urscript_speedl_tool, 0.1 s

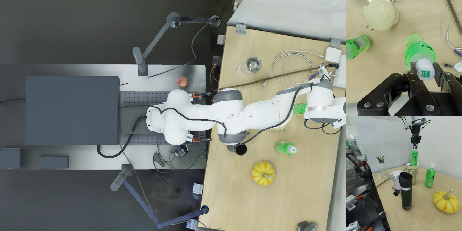R 738 1688 55, -1 100 2, 31 -2 95, 32. Camera 2013, 3 100 1, 100 -3 0

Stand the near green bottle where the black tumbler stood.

speedl(in_tool([-0.018, 0.064, 0.214, 0.00, -0.02, 0.00]), a=5)
rq_move(254)
